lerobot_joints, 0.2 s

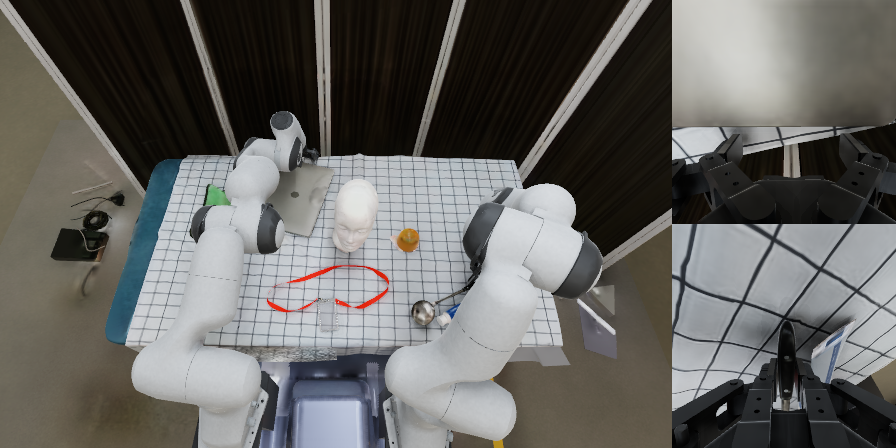R joints -20 28 -11 -122 13 114 -26, 365 -442 38, -43 40 -81, -82 -54 17, 15. L joints -4 71 -3 -55 1 146 143, 853 157 12, 35 -8 -93, 22 98 0, 85. Camera -116 -35 1184, 50 3 -86, 6 -100 0
{"right_j1.pos": -20.3, "right_j2.pos": 28.3, "right_j3.pos": -10.6, "right_j4.pos": -121.8, "right_j5.pos": 12.6, "right_j6.pos": 113.7, "right_j7.pos": -25.6, "right_grip.pos": 18, "left_j1.pos": -3.9, "left_j2.pos": 70.6, "left_j3.pos": -3.4, "left_j4.pos": -54.8, "left_j5.pos": 0.7, "left_j6.pos": 146.2, "left_j7.pos": 142.6, "left_grip.pos": 100}

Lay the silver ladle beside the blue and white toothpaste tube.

{"right_j1.pos": -20.9, "right_j2.pos": 29.9, "right_j3.pos": -9.9, "right_j4.pos": -120.5, "right_j5.pos": 13.8, "right_j6.pos": 115.0, "right_j7.pos": -27.3, "right_grip.pos": 0, "left_j1.pos": -3.9, "left_j2.pos": 70.6, "left_j3.pos": -3.4, "left_j4.pos": -54.7, "left_j5.pos": 0.7, "left_j6.pos": 146.2, "left_j7.pos": 142.6, "left_grip.pos": 100}
